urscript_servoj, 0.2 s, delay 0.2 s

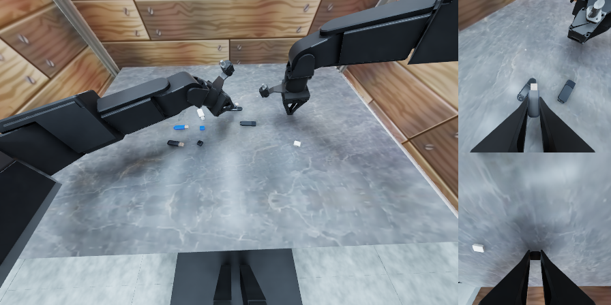R joints -98 31 119 -83 -86 33 74, 578 -195 37, -4 -20 -98, 99 -11 -2, 17. L joints 60 -35 -73 102 65 7 -45, 592 21 51, 42 -62 -66, -83 -56 0, 17. Torso joints 160. Base. Camera 218 24 367, 49 0 -87, -1 -100 -1
servoj([-1.7054, 0.5484, 2.0699, -1.4463, -1.4941, 0.5788, 1.2971]) # right
rq_move(212) # right
servoj([1.0503, -0.6049, -1.2781, 1.7812, 1.1429, 0.1187, -0.7891]) # left
rq_move(211) # left
set_torso([0.160])
set_base([0.000, 0.000, 0.0000])

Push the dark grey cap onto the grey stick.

servoj([-1.7054, 0.5563, 2.0537, -1.4997, -1.3289, 0.7985, 1.2131]) # right
rq_move(255) # right
servoj([1.0466, -0.6052, -1.2839, 1.8118, 1.1429, 0.1005, -0.7895]) # left
rq_move(255) # left
set_base([0.000, 0.000, 0.0003])
